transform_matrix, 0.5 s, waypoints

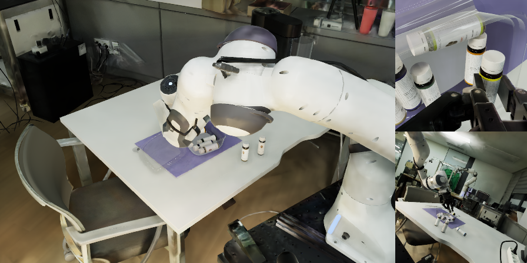R 656 75 72, 38 -48 -79, 84 -18 51, 22. Camera -307 679 836, 69 -44 -58, -54 -84 0
matrix: 0.383 0.842 0.379 0.656 0.860 -0.176 -0.479 0.075 -0.337 0.510 -0.791 0.072; gripper: 0.022

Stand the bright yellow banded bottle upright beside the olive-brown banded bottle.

matrix: 0.013 0.950 0.313 0.623 0.822 0.168 -0.544 0.074 -0.569 0.264 -0.779 0.118; gripper: 0.000
